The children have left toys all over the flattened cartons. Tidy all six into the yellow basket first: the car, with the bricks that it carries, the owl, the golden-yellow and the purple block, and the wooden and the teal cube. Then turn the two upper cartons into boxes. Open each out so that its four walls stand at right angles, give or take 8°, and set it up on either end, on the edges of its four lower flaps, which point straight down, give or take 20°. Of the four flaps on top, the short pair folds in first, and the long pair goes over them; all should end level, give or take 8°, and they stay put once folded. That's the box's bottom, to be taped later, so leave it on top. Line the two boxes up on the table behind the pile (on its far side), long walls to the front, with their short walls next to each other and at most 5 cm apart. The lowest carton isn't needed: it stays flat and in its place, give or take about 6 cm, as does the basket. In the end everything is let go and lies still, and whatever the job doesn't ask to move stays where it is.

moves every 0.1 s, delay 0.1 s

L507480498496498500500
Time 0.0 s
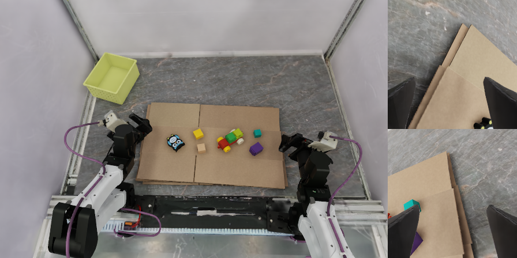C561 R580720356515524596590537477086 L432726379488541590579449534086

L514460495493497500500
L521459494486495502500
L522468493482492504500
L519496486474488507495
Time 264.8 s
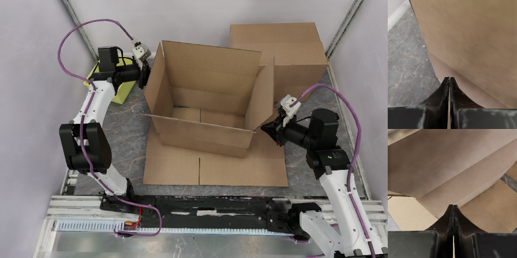C561 R545689353432532566570502571000 L459688410585532543546496411000

R521470511503497499500 L477465492504500501500
R518463524501501499500 L482456481504501501500
R514457535499506500500 L485447470504501501500
R511445545500507499500 L487440463504500501500
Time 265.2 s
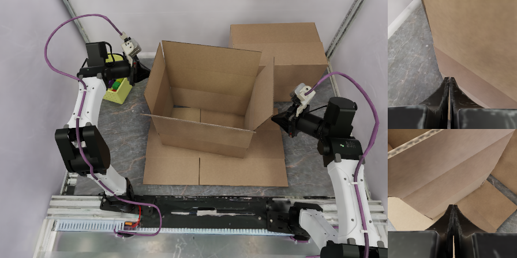C561 R551681359432532566571502571000 L454680407585530542545497411000

R511439548502509499500 L487438459
R501455538502507499500 L497459470499499501500
R492476528502506499500 L506482483495498501500
R485491516501504499500 L514499494493498501500
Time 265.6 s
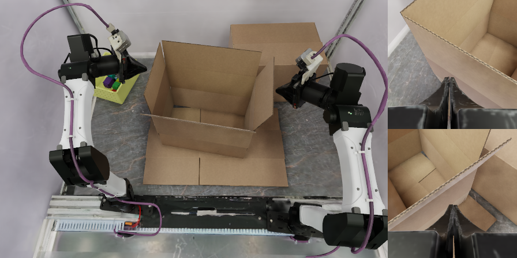C561 R553666373436531570574501567000 L452662397586528544545503411000

R485491514502504499500 L517503502494497501500
R481484514504505499500 L517503504496497501500
R477478515505505499500 L514502506500496500500
R471477514509502502500 L514504506502497497500
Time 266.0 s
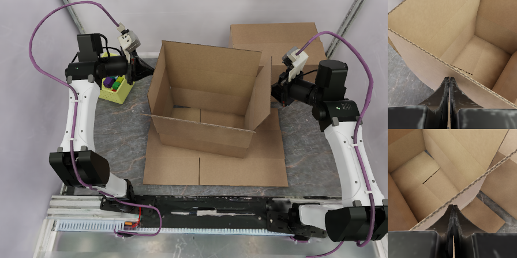C561 R545669376436536568574504567000 L461662393588529538540498409000

R470480515513500505500 L517505506504498495500
R474488515515499508500 L518507507506500493500
R475496514515498510500 L519506509507501492500
R477499512515497511500 L518508510508501490500
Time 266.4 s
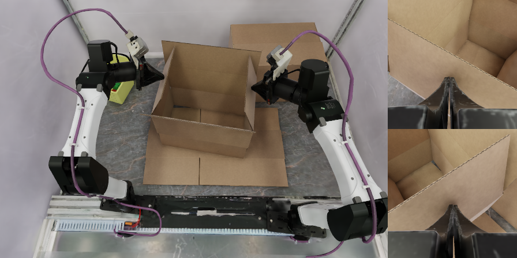C561 R535669378433530567571503570000 L468666391590525535538495407000

R478496511517496511500 L518508509509503489500
R481494509518495511500 L516509508509503488500
R482495508518494512500 L515507509510504488500
R488489506515496509500 L509499509510502491500
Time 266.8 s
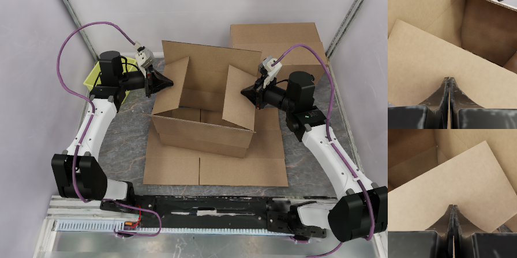C561 R529676380429522567569504572000 L473673390593517532533493406000

R490491505514496509500 L506498509510501492500
R492492505513497508500 L504500510509500492500
R494494504511497507500 L502503510506499493500
R495496504508498505500 L501505510505499495500
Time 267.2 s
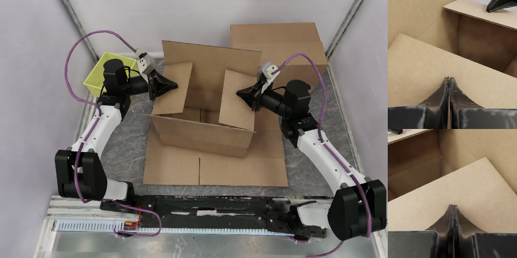C561 R525679381424509565565503576000 L477676389596506528528496404000

R496495503507499503500 L501504512504498497500
R497496502507500503500 L500508512503497498500
R498499502506500502500 L500512512501496499500
R499501503505500501500 L498513513500496499500
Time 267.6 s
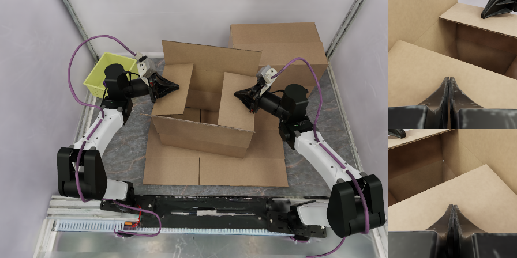C561 R524681382423505564564502577000 L478676388596502526526499404000

R500499503504501501500 L498511513499496499500
R500499502503501501500 L497512514499496500500
R500500502503501501500 L497513513499496500500
R501499502503501501500 L497512513499496500500
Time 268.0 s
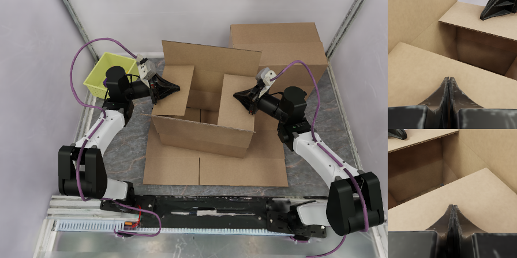C561 R523682382423504564564502577000 L478678388597501526526499403000

R501498503503501501500 L497511513499495500500
R502496503 L497509513499495500500
R502496503 L497507513499495500500
R502497503 L496507513499495500500
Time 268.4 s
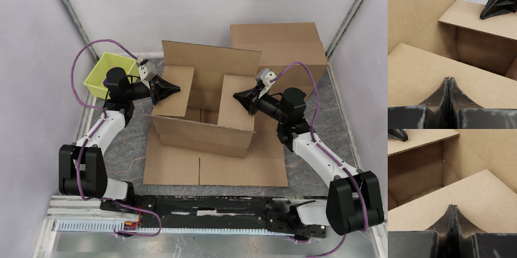C561 R523683382423503564564501577000 L478679388597501526526500403000

R502497502 L496507513498495500500
R502497502 L496506513498495500500
R502497502 L496504510499496500500
R502497502 L497501507500497500500
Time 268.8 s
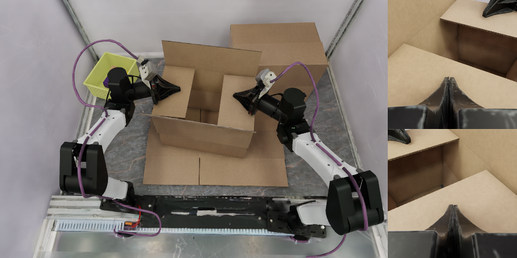C561 R523683382423502564564501577000 L478681390596501527527498404000

R502498502 L497499504
R502499501 L497498503
R502499501 L498499502
L499499501
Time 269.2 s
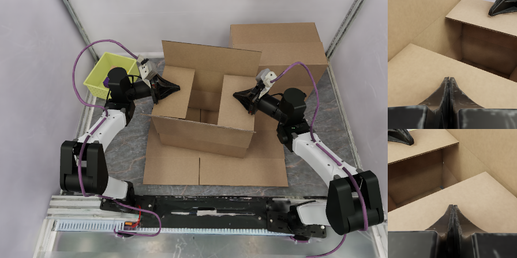C561 R523682382423501564564500577000 L478681391596501529529498404000

hold
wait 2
R500481498 L500481498
R500463496501500500500 L500463496502500500500
R511455494501500498500 L500449493501498504500
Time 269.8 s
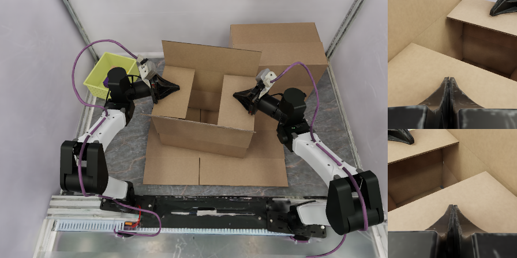C561 R523682382423502564564501577000 L477681392596502530530498405000

R523450492503499496500 L500440489501496509500
R533457489502498493500 L500441484500494513500
R528473490500498493500 L501462484498496513500
R528489491496495492500 L501476482491495515500
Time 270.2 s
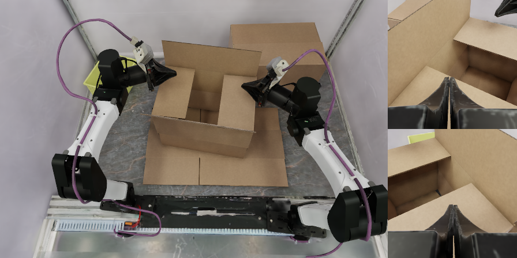C561 R530669382425502566566498575000 L477661392594505534534505406000

R530499492493493493500 L501483482486494518500
R530500493493493493500 L500482484486493517500
R532496496495493494500 L499483474489495515500
R526497496495491495500 L496493464490496513500
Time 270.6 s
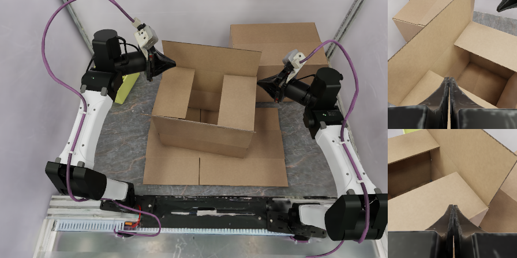C561 R542667382425509565565498576000 L478648389590518539539506408000

R527496497496491496500 L495493457491497512500
R521496496497492497500 L496490461495498509500
R516495503498491499500 L497490454496499506500
R511493510499489500500 L497495447496500504500
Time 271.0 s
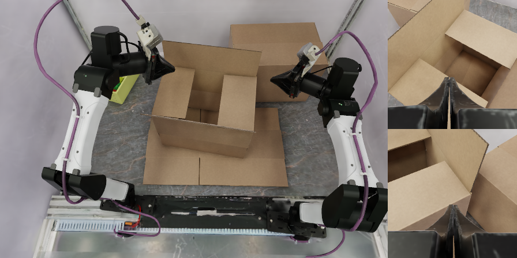C561 R552666384423514563563499577000 L477646381587529540542501409000

R512490519500489500500 L497498441495500503500
R510492516501491500500 L497500450495500502500
R506490517501491502500 L497505451495500501500
R502487518502491503500 L498509454494501501500
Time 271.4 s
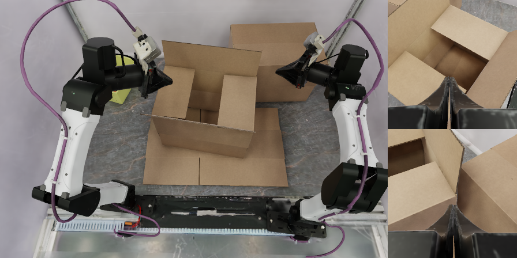C561 R556666392420515558558500581000 L477643367586531541542503409000

R502483526504490504500 L499512450494501501500
R502486521503492503500 L499508457496501501500
R502487522503492503500 L498507455
R502486522502492503500 L497508456498500500500
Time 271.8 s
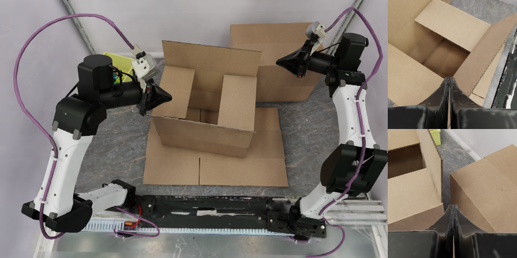C561 R558664401416512553554500584000 L476644354587532539541501409000

R502483526503491504500 L497512453497500501500
R501488520501493504500 L497510461
R488495517499494503500 L501518476499499500500
R474496515500495502500 L506529492499497499500
